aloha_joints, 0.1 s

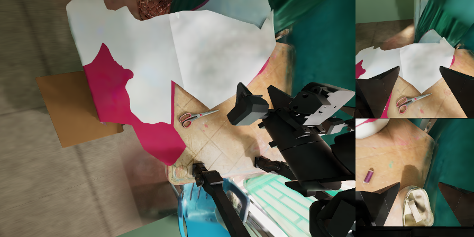R joints -17 76 75 -59 1 -42, 307 -297 218, 48 -16 -86, 33 -88 34, 86. L joints -1 69 75 -43 1 -1, 354 195 299, 79 -2 -61, -1 -100 2, 86. Camera 298 445 515, -7 -25 -97, 2 -97 25
[-0.010, 1.209, 1.306, -0.757, 0.010, -0.018, 1.00, -0.300, 1.321, 1.304, -1.024, 0.009, -0.732, 1.00]

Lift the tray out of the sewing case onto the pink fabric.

[-0.010, 1.209, 1.306, -0.757, 0.010, -0.018, 1.00, -0.386, 1.354, 1.308, -1.110, 0.024, -0.963, 1.00]
